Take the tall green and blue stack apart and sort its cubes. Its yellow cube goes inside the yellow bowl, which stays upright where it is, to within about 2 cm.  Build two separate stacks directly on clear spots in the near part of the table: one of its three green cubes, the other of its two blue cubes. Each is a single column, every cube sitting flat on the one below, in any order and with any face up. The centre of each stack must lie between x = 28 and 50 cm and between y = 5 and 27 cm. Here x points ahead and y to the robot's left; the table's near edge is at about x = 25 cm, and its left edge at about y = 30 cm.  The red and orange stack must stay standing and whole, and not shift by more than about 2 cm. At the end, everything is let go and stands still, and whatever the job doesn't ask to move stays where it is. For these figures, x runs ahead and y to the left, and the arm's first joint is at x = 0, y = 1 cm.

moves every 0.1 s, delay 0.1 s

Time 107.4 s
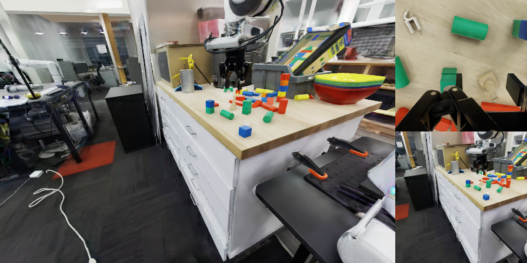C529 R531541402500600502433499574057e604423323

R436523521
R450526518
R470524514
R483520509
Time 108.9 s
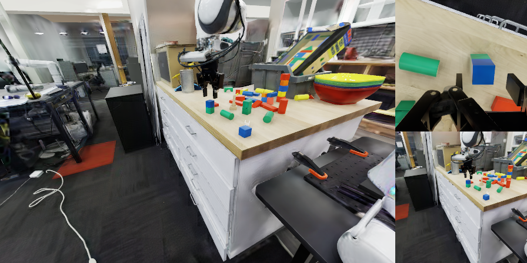C529 R513550407501600500434501575057e592431336

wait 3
R499509501
R498518501500498501500
R498523501
R499526501
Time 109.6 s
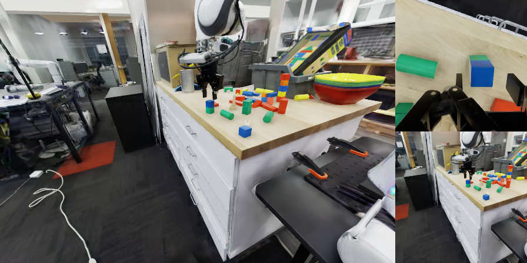C529 R512554408500600499433500575057e591432338

R501520501
R502513501
R502506501
R503501501
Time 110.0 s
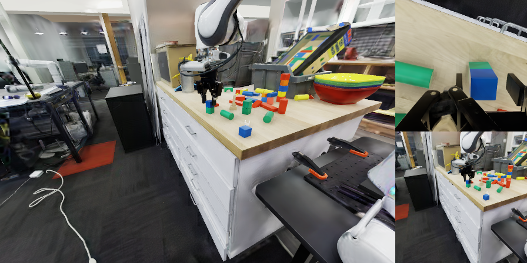C529 R511558408500600499433501574057e590434340

R503499501
R503499500
R503499500501498500462
R503499500501499500462
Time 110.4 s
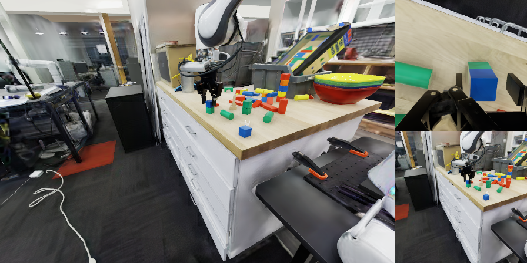C529 R511558408500600499433500574048e589434340

R503499499501499500466
R503499499501499500477
R503499498500499500487
R503499498500499500490
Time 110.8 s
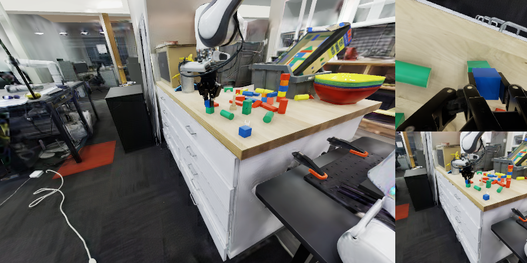C529 R511558408500600500432500574030e589434340

R503499498500500500490
R502499498500500500490
hold
hold
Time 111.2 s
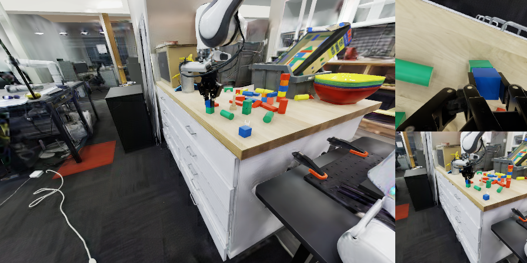C529 R512558408500600500432500573030e590434339

hold
hold
R500489495
R501479490
R506475463500502500490
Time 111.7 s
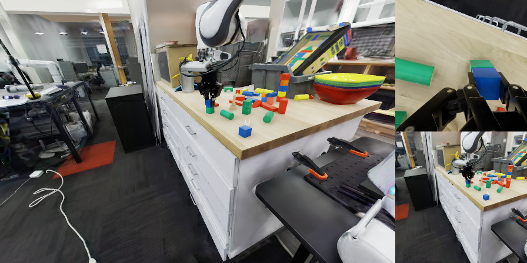C529 R512557408499600501432499573030e591432337

R511475437499504500490
R520482413498508500490
R526488400498512500490
R537492400499515500490
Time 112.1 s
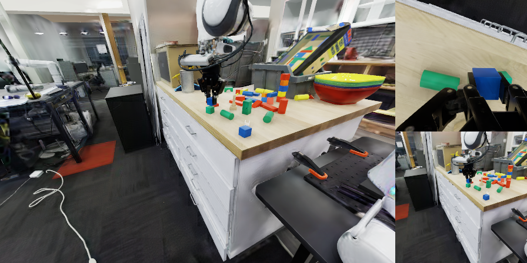C529 R514552389500600500434500575030e596426327

R546495405500518500490
R553497416501518501490
R555498425501518501490
R546501442501515502490
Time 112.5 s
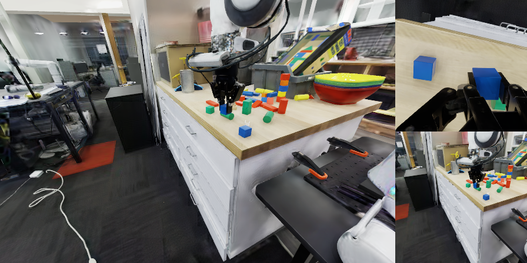C529 R527552362501600499445502583030e607420310

R535503457502513502490
R521505474502509502490
R510507485501507502490
R501505492500505502490
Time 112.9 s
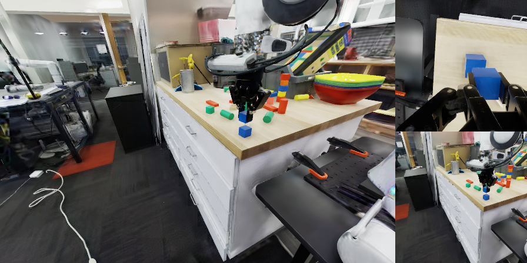C529 R537554352501600501451500587030e616418300

R496502496499505501490
R493499497499504501490
R492498498499504501490
R492498498499504501490
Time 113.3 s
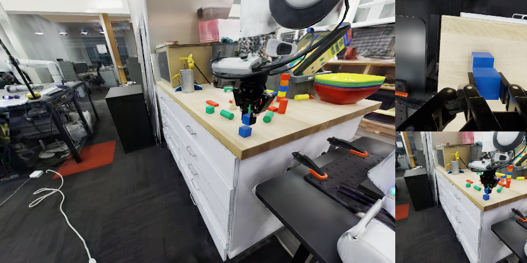C529 R538555351500600501452500588030e616418299

R492498498499504501490
R493498499
R494498500
R495498501
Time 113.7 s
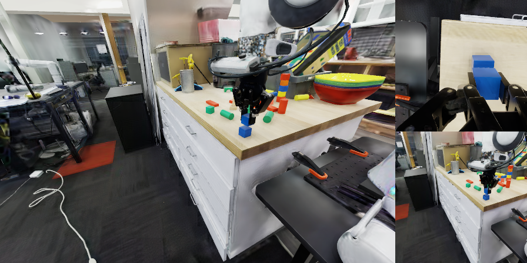C529 R537555351499600500454500589030e616418299

R498499502
hold
hold
R501502500
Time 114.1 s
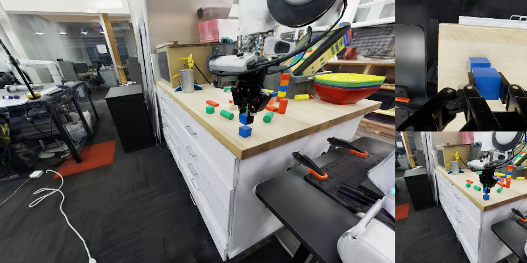C529 R536554351499600500455499589030e616418299

hold
hold
hold
hold
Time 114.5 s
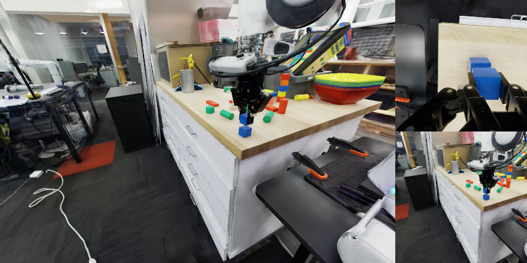C529 R536555351499600500455500589030e616418299

hold
hold
hold
R500504501
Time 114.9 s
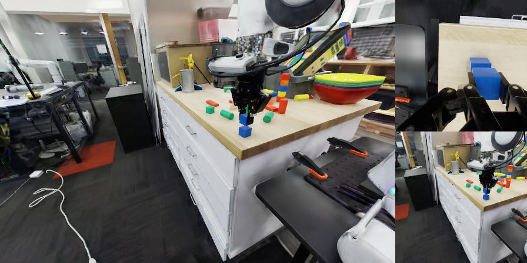C529 R536555351500600500455500589030e615418300

R499509501
R499510501
R498510502
R497507503
R496505504
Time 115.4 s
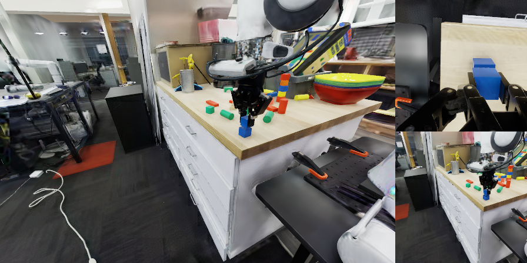C529 R537557350501600498455502589030e614418301

R497503504
R497502504
R497502504502499501490
R497502504502499501490
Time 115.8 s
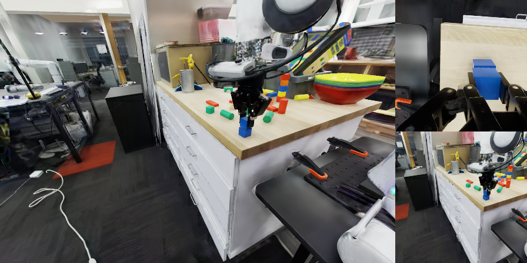C529 R536558350501600498455502589030e613418302

R498502503
R500502502
hold
hold
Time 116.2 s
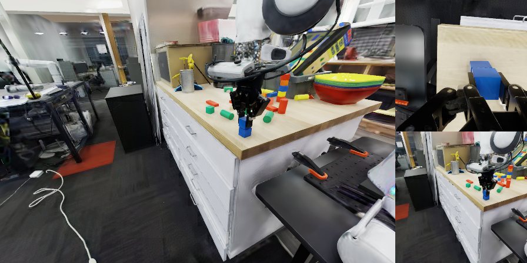C529 R536558351500600499454501589030e613418302

R501500500501500500528
R501500500501501500528
R501500500501501500526
R501500499500501500516
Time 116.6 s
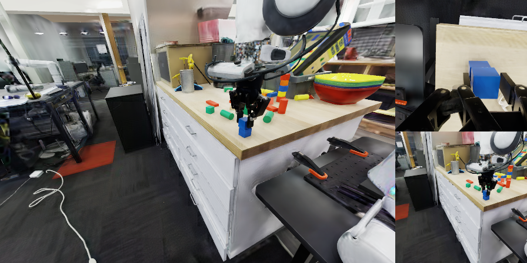C529 R536558351500600500454500589054e613418302

R502500499500500500506
hold
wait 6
R500487500
R500474500
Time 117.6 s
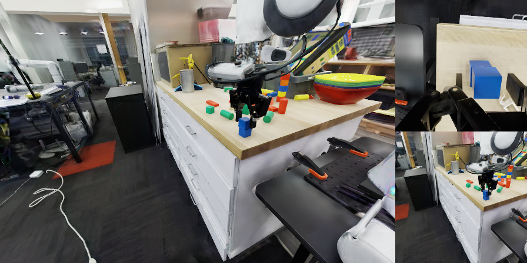C529 R536558351500600500454500589057e614418301

R498462505
R496454510
R485460533
R476471554
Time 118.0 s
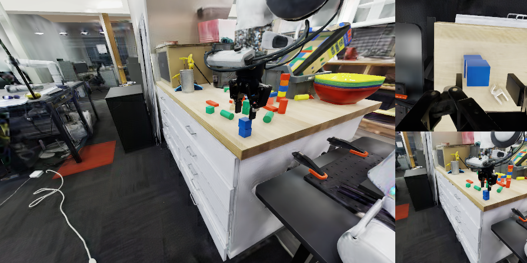C529 R534548354499600503455497589057e616418299

R469485574497495499500
R464497586496491498500
R459507592495488497500
R456512593495486496500
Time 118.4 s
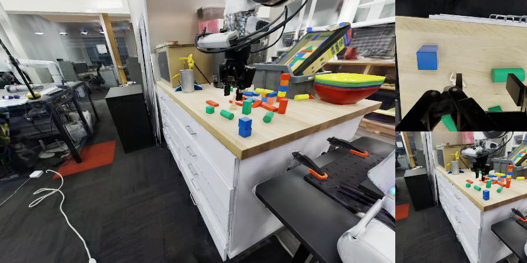C529 R527541376497600505451494587057e610420308

R455523591495485496500
R455531587495484496500
R464541567495485496500
R473548549495485496500
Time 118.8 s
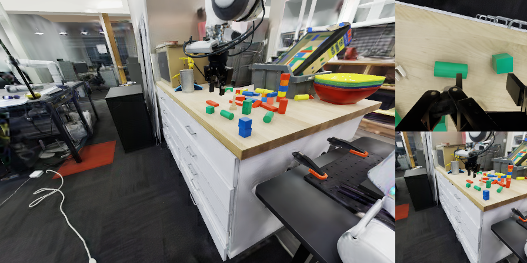C529 R516546401497600504440495580057e599425327

R483543528496489497500
R490534515497492497500
R493520508498494498500
R495510506499496499500
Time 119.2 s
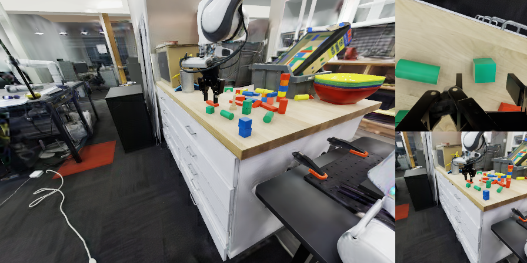C529 R513556407499600500435499576057e592431337

R496506505500496499500
R497505504500497499500
R498506503500497499500
R498506503499497499500
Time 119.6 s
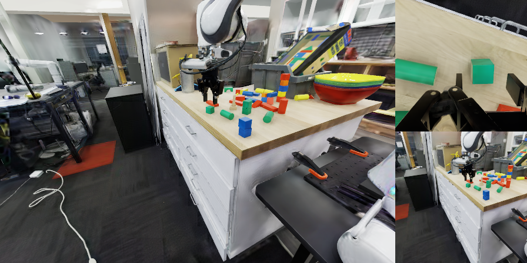C529 R512556407499600501434499575057e591432338

R497506503
R498505503
R499504502
hold
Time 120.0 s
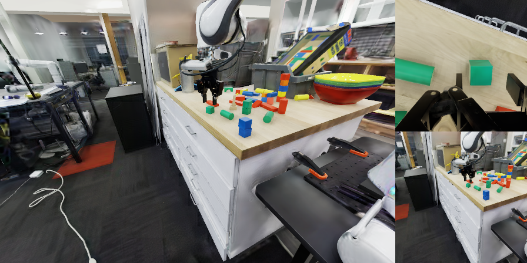C529 R512558408499600500432499573057e590433339

hold
R501498499
R502498498
R502498498
